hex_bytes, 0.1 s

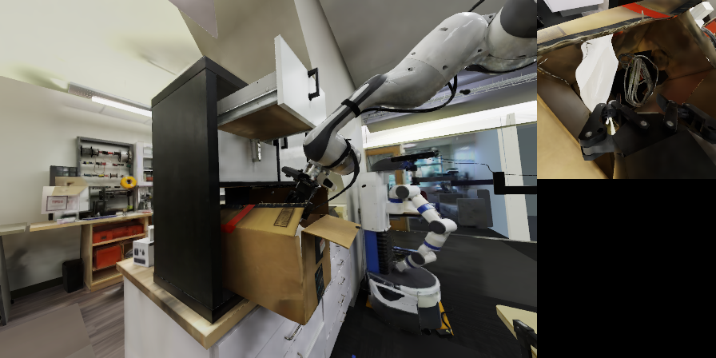R 65 125 627, -53 84 11, -28 -29 91, 80. Camera 370, 0 -5 100, 100 5 0

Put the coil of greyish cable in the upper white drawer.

8048018197D07D376A194
